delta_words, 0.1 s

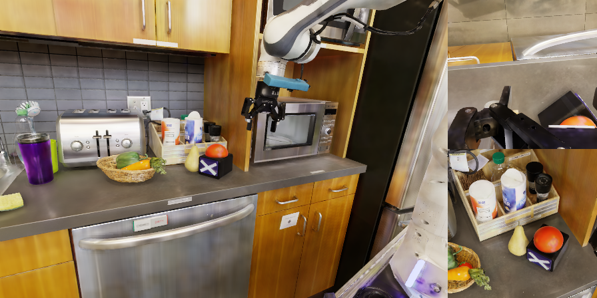R 131 166 779, -8 100 -6, -93 -9 -35, 87. Camera 367, 1 29 96, 100 -5 0

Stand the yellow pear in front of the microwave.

R left 55 down 3 away 12 tipaway 1 cw 3 tipright 1
